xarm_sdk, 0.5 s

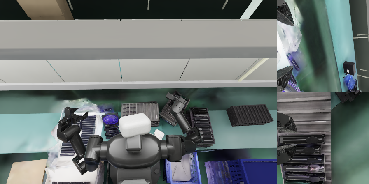R 437 -409 108, 18 -9 -98, 77 -61 20, 27. L 376 442 245, 75 -31 -58, -37 -93 1, 92. Camera -91 -12 1440, 47 -2 -88, -2 -100 1
right.set_servo_cartesian([436.8, -409.0, 108.2, 168.5, -2.3, 52.3])
right.set_gripper_position(253)
left.set_servo_cartesian([376.3, 441.6, 245.2, 178.6, -54.5, -20.8])
left.set_gripper_position(850)

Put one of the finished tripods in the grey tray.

right.set_servo_cartesian([440.1, -410.4, 95.8, 168.7, -1.9, 52.1])
right.set_gripper_position(247)
